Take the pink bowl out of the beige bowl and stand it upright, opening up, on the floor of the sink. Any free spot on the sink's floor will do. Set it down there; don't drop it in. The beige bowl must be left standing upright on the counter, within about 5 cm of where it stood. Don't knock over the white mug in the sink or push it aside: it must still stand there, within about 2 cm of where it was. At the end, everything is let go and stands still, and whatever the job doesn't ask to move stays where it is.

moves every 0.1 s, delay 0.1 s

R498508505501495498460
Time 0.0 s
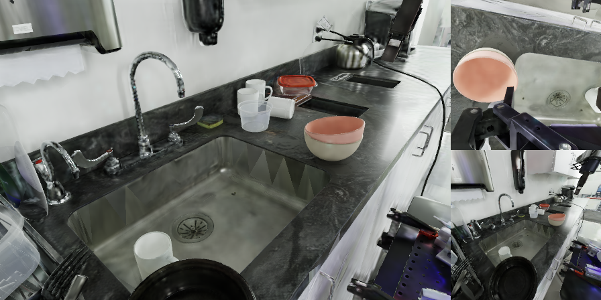C529 R575533391478597497449486415085e663471298

R496516510502489497460
R493528518504482495464
R491537524504478493473
R493530521503483494483
R492533522503481493493
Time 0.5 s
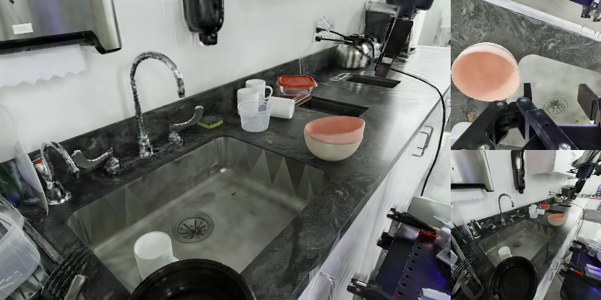C529 R574540394482598497462490408048e662468302

R492535525504479493500
R494527521503483495500
R494530520503482495500
R494531520504482494500
R495527518504483495500
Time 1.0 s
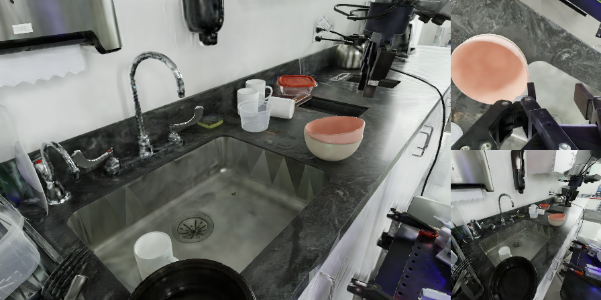C529 R572551400489599497482496402044e656461312

R495527516503483495500
R496524514503484495500
R497522513503485496500
R497519511503487497500
R498514509502490498500
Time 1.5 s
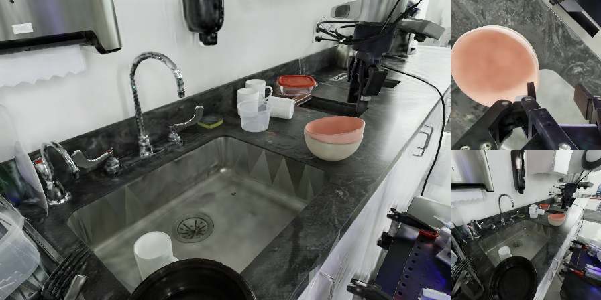C529 R571560404496600499500500400044e650456319

R499511507502492498500
R499510506502492498500
R499510506503492498500
R499511506502492499500
R499512505502492499500
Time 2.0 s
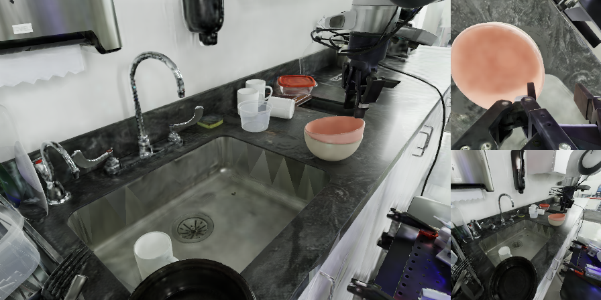C529 R570564405499600501509501400044e647455322

R499509505502494499500
R499506505502496499500
R499503504501497500500
R499502504
R499501504
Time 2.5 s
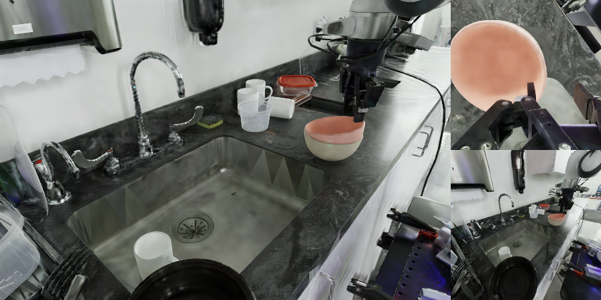C529 R570566405500600502514502401044e646454324

R499501504
R499501503
R499501502
hold
hold
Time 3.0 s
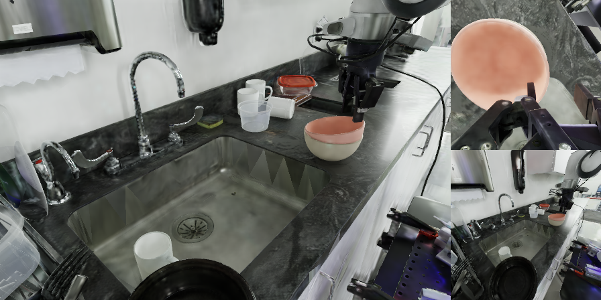C529 R570567406499600502515502401044e646454324

hold
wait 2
R501510501
R501520501501500500500
R501521500
R502524499501500500500
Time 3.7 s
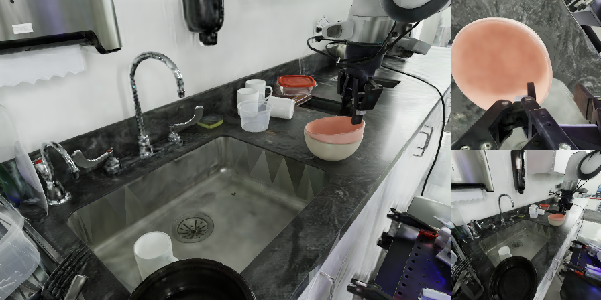C529 R570569407499600503516503401044e645454325

R502523499
R502521500502501500500
R502519499
R502516499
R502510499
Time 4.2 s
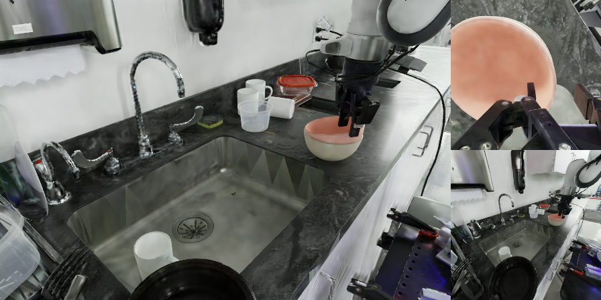C529 R570577407499600505517505402044e641453328

R502509500
R502509500
R503510500
R503511500
R503509500
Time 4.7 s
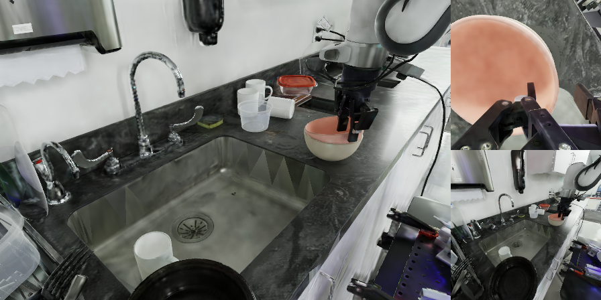C529 R570580407499600505517505402044e639452330

R502506499
R502503499
R502502499
R501501499
R501501499
R502501499
R502501499
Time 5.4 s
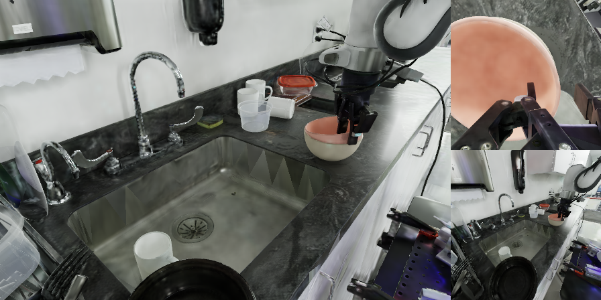C529 R570581407499600505516505401044e637451331

hold
hold
hold
hold
hold
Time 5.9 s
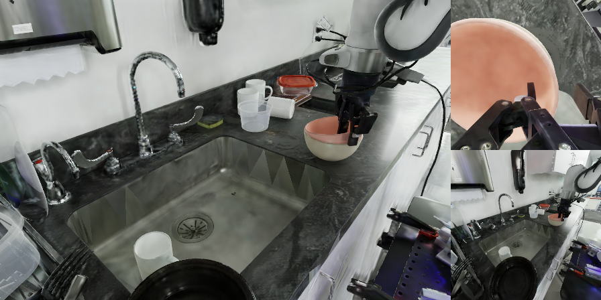C529 R570582407499600505515505401044e637451331

hold
hold
hold
R499499499500500500460
R499499499500500500460
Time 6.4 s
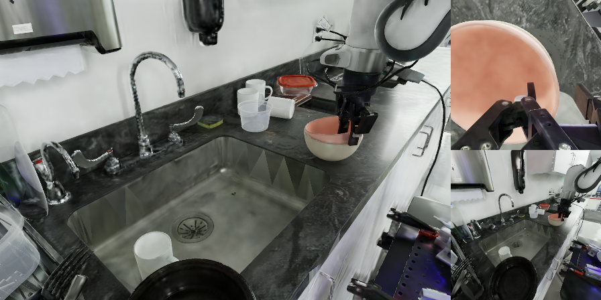C529 R571582407499600505515505401044e637451331

R499499499500500500460
R499499499500500500469
R500499499500500500479
R500499500500500500489
R500499500500500500495
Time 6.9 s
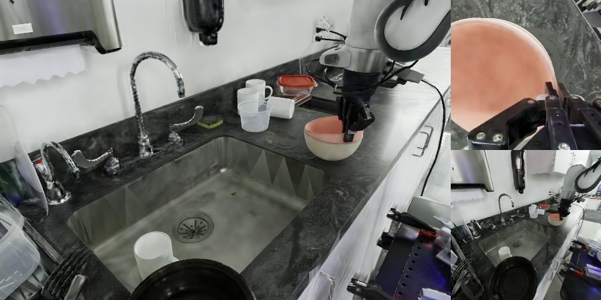C529 R570582407499600505515505401005e637451331

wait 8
R500490500
R500480500501500501496
R498461499505500506496
R496445500510500512496
R492439497512500514496
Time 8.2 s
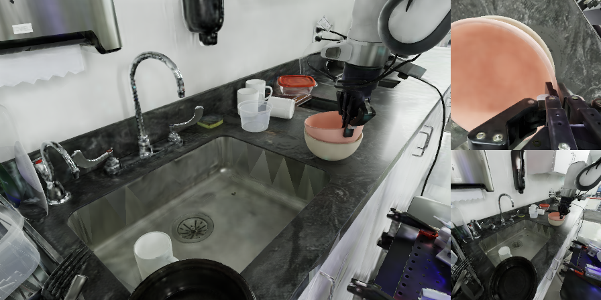C529 R569576407496600508515508401005e642453327

R490440492511500514496
R494460489507500510496
R497478490504500506496
R501493493
R502501496
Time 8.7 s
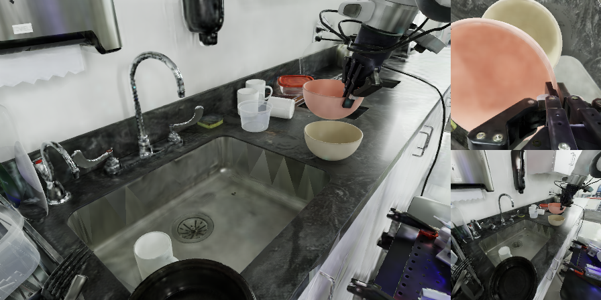C529 R566559407482596519513522403005e657461314

R502503498
R501503500
hold
hold
hold
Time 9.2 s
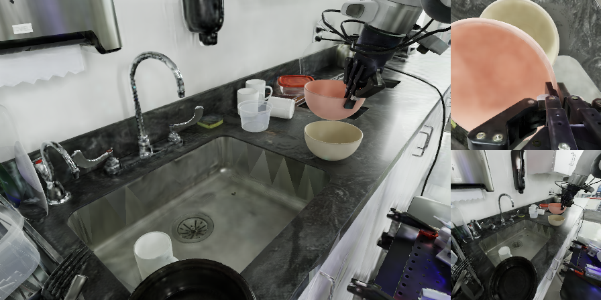C529 R566559406482596519513522403005e658462312

hold
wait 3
R499498501
R499498501
R499498501
R499498501
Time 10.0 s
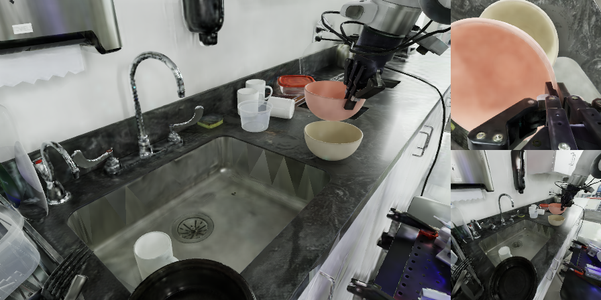C529 R566560406483597519513522403005e658462313

hold
hold
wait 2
R486500495500504500496
R473500492500508500496
R459501489499511500496
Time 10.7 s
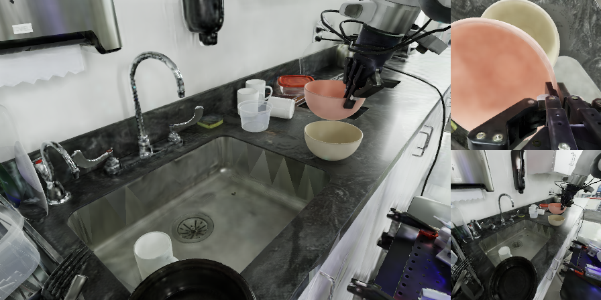C529 R565559406483597520511522403005e657461313

R450502488499513500496
R446503488498513501496
R457503492498511501496
R457504493498511502496
R455503493498512502496
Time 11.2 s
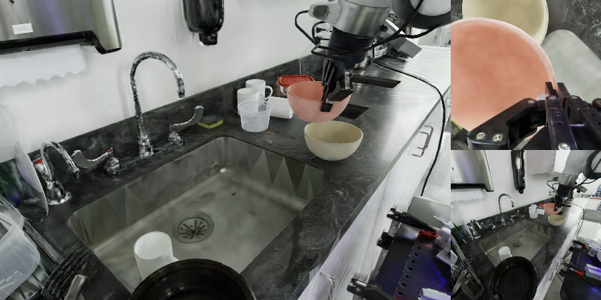C529 R551559401489597523497523403005e647456318

R450502491498513502496
R459502492498510502496
R457504492498511502496
R456506492498512502496
R452506490498513502496
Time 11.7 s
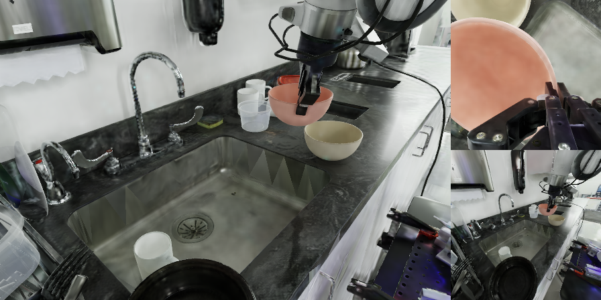C529 R537559398492597524484523404005e635452323

R460506492498511502496
R459511492497511502496
R459515492497512502496
R455518491497514502496
R463516493498511501496
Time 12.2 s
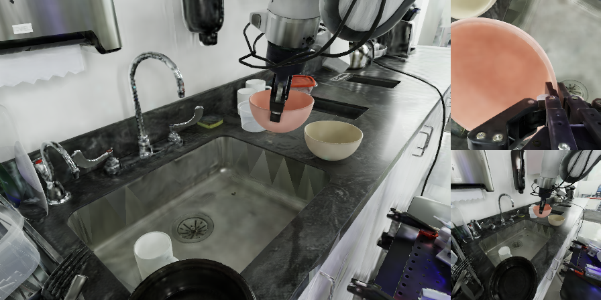C529 R523561394494597525471523407005e622450328

R466523495498511501496
R469529497499512501496
R468534498499513501496
R474529500500510501496
R478534502500510501496
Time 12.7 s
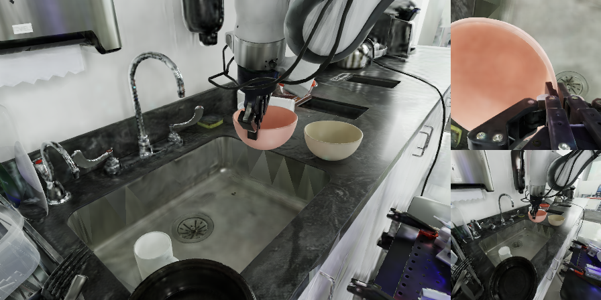C529 R511570389498597524458521412005e609450335

R482538504500511501496
R484544503500513501496
R487536503500510502496
R490538503499508502496
R493540504500507502496
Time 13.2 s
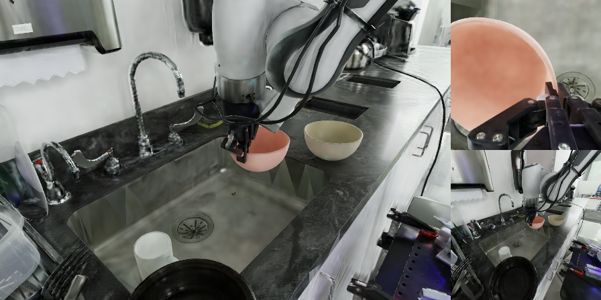C529 R506584389502597524447521418005e596454342

R495544504500507502496
R497536505500505502496
R497539505500503501496
R497541506
R497545505
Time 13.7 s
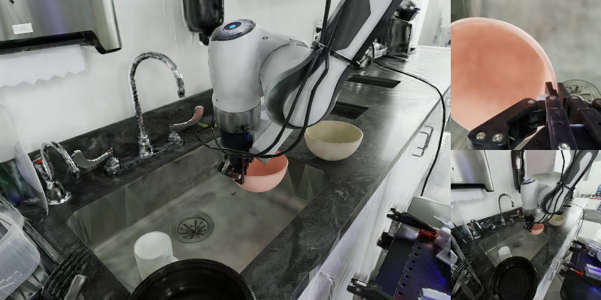C529 R505598388504597524442521422005e587458348

R498537504
R498538504
R497535504
R497533504
R498528504
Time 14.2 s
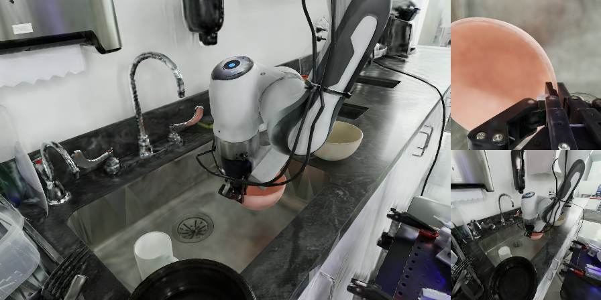C529 R505612389504597524442522422005e578464353

R498524504
R498519504
R498516504
R498513503
R499511503
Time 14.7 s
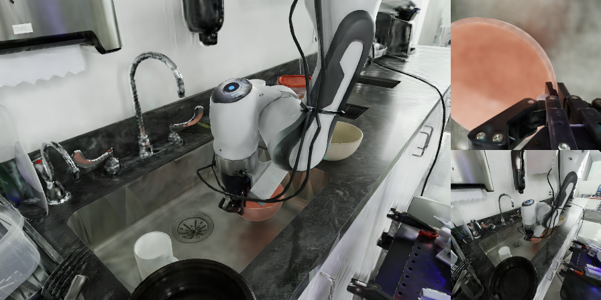C529 R504621389504597524442522422005e572469355

R499508503
R500508504
R500508504
R500508504
R500505503
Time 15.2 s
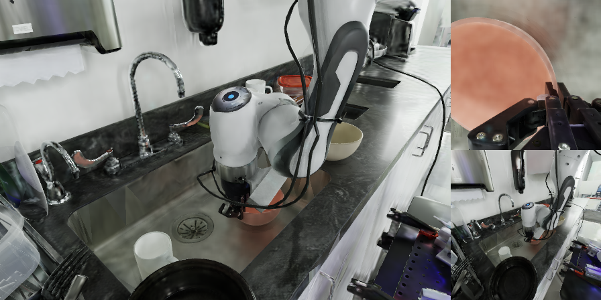C529 R504625389504597524442522422005e569471356

R500503503
R500500503
R500500503
R501500503
R501500503
R501500502
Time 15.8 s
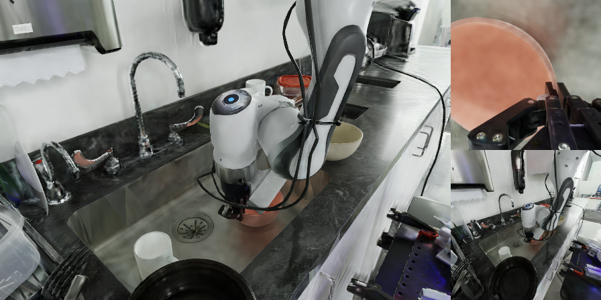C529 R504626389504597524441522422005e568472356

hold
R502500499
R503500498
R503500498
R503500498
R503500498
R503500498499500500540
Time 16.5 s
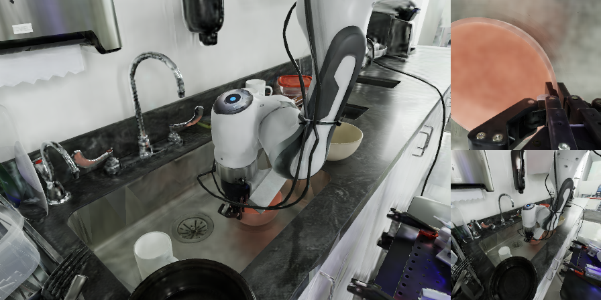C529 R503626390503597524441521422005e568472356

R503499498499500500540
R503499498499500500540
R501497500500500500540
R499488500500500500540
R498479498500501500540
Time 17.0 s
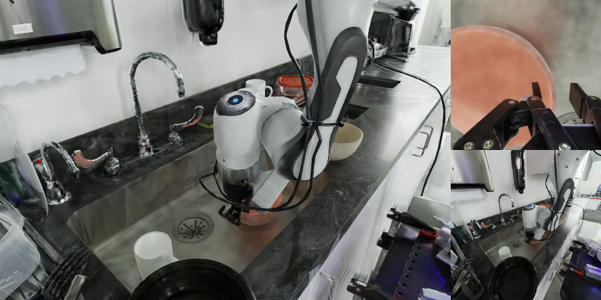C529 R504627389503597524441521422039e569472355

R499464494500501500540
R502452491500500500532
R506441489500500498523
R511434490500499498513
R514430491
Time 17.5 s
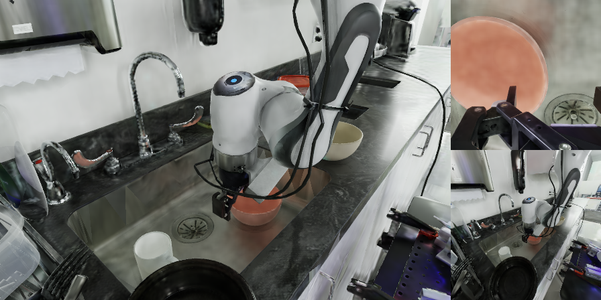C529 R502615387500597524440520422082e575466352

R517430492
R518436493499499497500
R517442493499499497500
R514461494499499497500
R512478495499499497500
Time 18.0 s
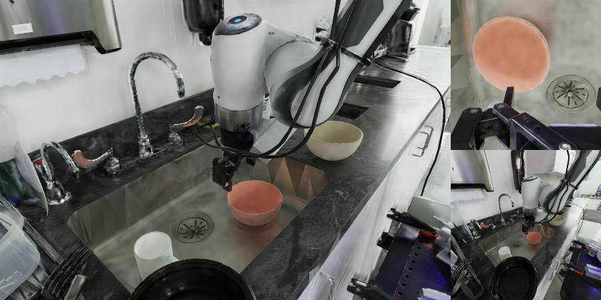C529 R504593385500597525440520423085e590456344

R510491496498499497500
R508498497498499497500
R506499498498499497500
R504498498498499498500
R503498499
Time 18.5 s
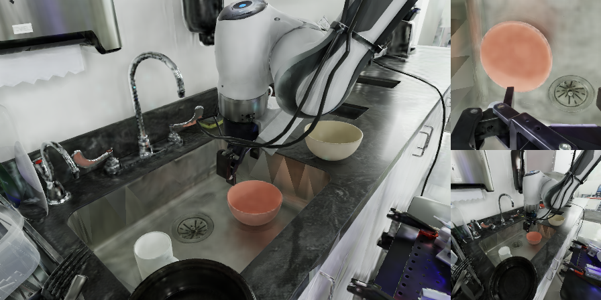C529 R506589384501597525440521422085e594454342

R501497500
R501497500
R500498500
hold
hold
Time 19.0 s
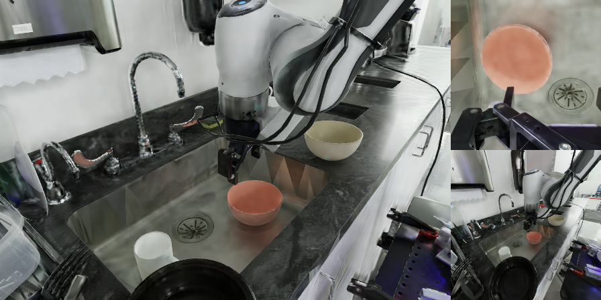C529 R507589384502597524441520422085e595454342

hold
hold
hold
hold
hold
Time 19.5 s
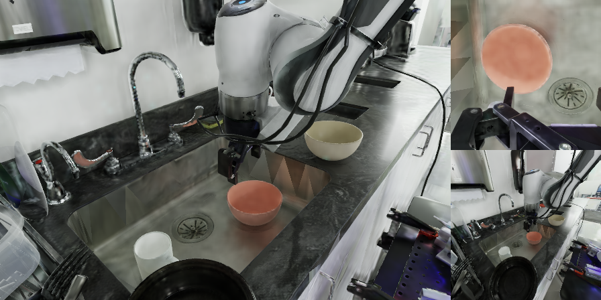C529 R507589384502597524441520422085e595454342

hold
hold
hold
hold
hold
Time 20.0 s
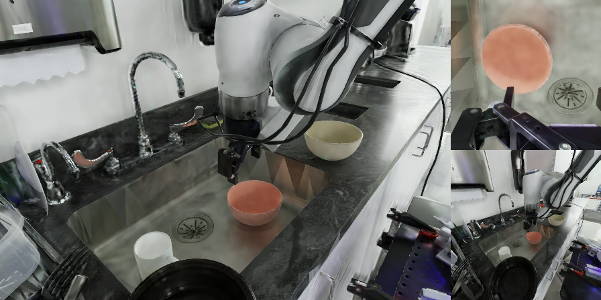C529 R507589384502597524441520422085e595454342

hold
hold
hold
hold
hold
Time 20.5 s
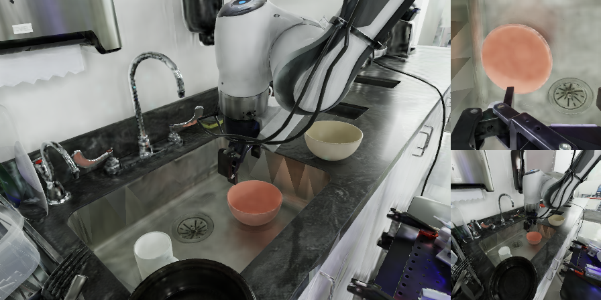C529 R507589384502597524441520422085e595454342

done
